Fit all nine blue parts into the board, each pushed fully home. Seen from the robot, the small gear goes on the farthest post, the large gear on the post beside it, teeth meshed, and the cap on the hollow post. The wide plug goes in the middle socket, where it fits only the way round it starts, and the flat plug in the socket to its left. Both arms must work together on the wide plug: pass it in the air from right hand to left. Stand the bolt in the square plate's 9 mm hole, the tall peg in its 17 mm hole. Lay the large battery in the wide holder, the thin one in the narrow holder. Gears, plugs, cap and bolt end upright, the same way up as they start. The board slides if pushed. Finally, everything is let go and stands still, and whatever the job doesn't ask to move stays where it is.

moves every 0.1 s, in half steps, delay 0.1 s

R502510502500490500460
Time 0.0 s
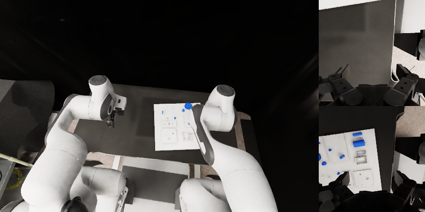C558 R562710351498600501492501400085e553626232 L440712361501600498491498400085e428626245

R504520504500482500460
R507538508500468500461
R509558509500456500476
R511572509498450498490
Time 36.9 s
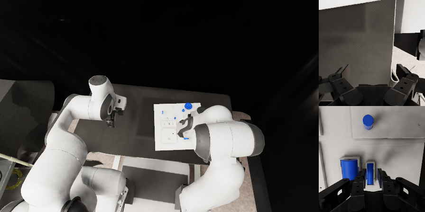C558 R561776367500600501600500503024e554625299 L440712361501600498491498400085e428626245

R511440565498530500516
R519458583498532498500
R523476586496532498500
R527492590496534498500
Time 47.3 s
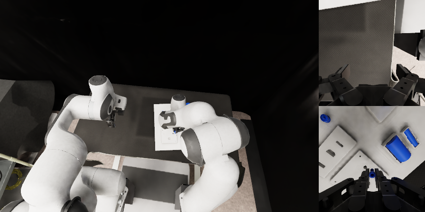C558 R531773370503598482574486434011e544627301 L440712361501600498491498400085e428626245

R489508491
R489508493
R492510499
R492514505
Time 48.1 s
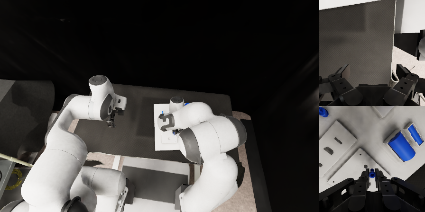C558 R530776369504598482574485435011e543627302 L440712361501600498491498400085e428626245

R493498511
R493498511
R493498511
R493498509
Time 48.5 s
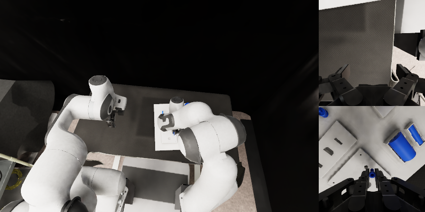C558 R529776369504598483574486434011e542628303 L440712361501600498491498400085e428626245

R496500506
hold
R504502502
R506502502
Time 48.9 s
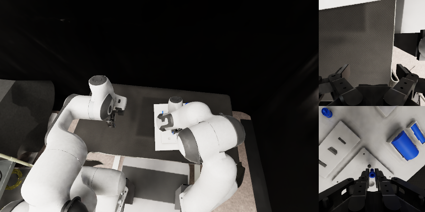C558 R528776370504599483573486433011e542628303 L440712361501600498491498400085e428626245

R506500502
R506498500
R504498500
hold
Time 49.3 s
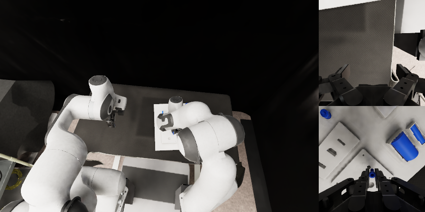C558 R528776370504598483573485433011e542628303 L440712361501600498491498400085e428626245

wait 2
R502500500
R502502502
hold
R500502502
R500504504
R500504504
R500506506
R500506506
R500508506
R500508506
R500508506
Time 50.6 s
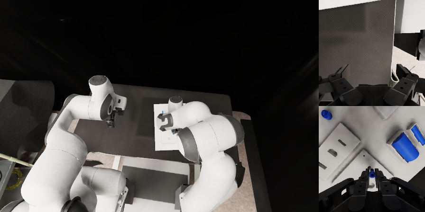C558 R528777371505599484573485433011e541628304 L440712361501600498491498400085e428626245

R498508506
R498506506
R498506506
R499508508
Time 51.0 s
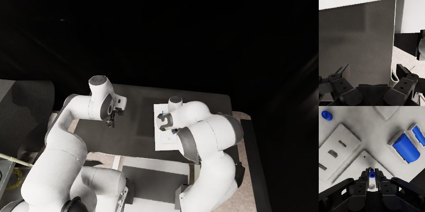C558 R528777371505599484573485433011e541629304 L440712361501600498491498400085e428626245

R497510508
R497510508
R497510508
R496508506
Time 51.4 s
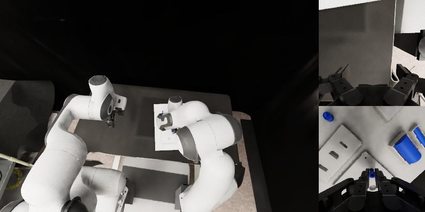C558 R528778372505599484573485433011e541629305 L440712361501600498491498400085e428626245

R498508504
R498508504
R498508504
R498508504
R498508504
R498506504
